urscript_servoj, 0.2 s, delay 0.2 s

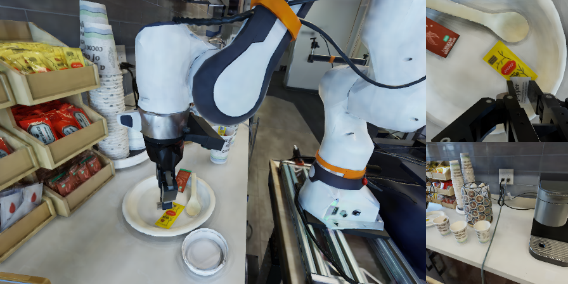R joints 22 3 1 -147 3 150 -9, 412 185 58, -1 3 -100, -50 87 4, 22. Camera 282 516 393, 10 -88 -46, -98 -16 9
servoj([0.3881, 0.0445, 0.0211, -2.5632, 0.0473, 2.6170, -0.1614])
rq_move(191)

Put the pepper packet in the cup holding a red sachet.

servoj([0.3881, 0.0250, 0.0211, -2.5605, 0.0450, 2.5895, -0.1646])
rq_move(255)
